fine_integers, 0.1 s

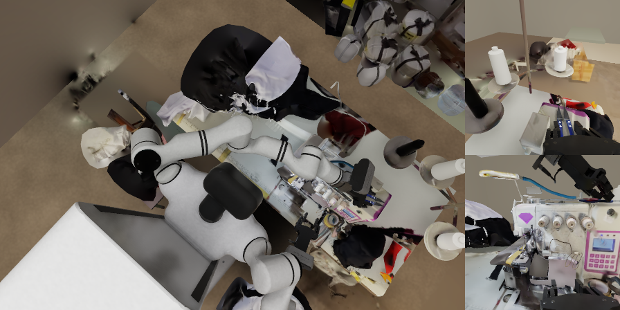R 217 -273 115, 91 22 -34, 24 -97 1, 39. L 373 -349 269, 28 -74 -62, -93 -36 0, 33. Camera 3 -71 1375, 16 14 -98, 66 -75 0
21672,-27256,11535,-24529,-3038,-17133,3902,37305,-34876,26912,20207,-13845,9838,3318

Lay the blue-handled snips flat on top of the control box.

21685,-27262,11516,-24538,-3048,-17113,4016,36931,-34536,29534,20170,-13823,9856,3236
